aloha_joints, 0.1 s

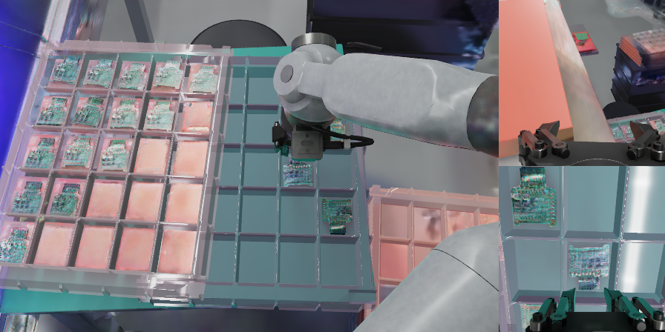R joints 51 43 -111 99 -30 26 -40, 511 -251 34, 23 1 -97, -1 100 1, 38. L joints 35 75 -7 -115 -135 26 33, 416 321 545, 77 -25 -59, -29 -96 2, 89. Camera 7 -195 902, 48 3 -87, 0 -100 -3
[0.605, 1.302, -0.131, -2.008, -2.363, 0.449, 0.585, 1.00, 0.884, 0.750, -1.939, 1.733, -0.522, 0.457, -0.695, 0.42]

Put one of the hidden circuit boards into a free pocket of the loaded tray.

[0.605, 1.302, -0.131, -2.008, -2.363, 0.449, 0.585, 1.00, 0.872, 0.755, -1.941, 1.730, -0.529, 0.448, -0.692, 0.44]
